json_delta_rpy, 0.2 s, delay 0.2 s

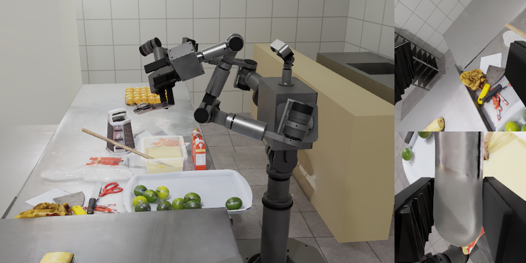R 450 15 257, -12 64 -76, 60 -56 -57, 32. L 508 320 450, 93 -12 -35, -33 -68 -66, 72. Camera 514 1774 774, -10 -93 -34, -99 11 0

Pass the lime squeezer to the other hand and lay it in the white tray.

{"right": {"grip": 0.00}, "left": {"position": {"x": -1.1, "y": -48.5, "z": -25.6}, "rotation": {"roll": 11.5, "pitch": 0.3, "yaw": -11.3}}}
